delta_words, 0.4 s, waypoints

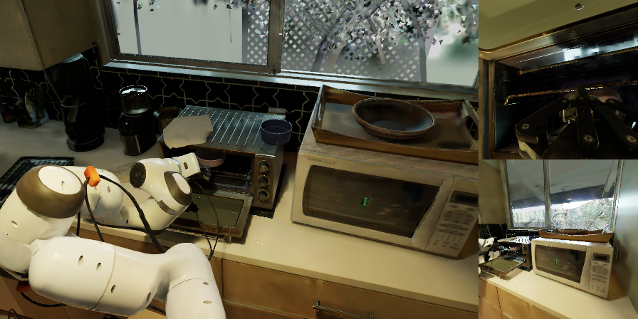R -114 707 993, 46 49 74, -81 -11 57, 0. Camera 862, 0 56 83, 100 0 0

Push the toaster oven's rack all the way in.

R left 3 down 4 away 4 ccw 2
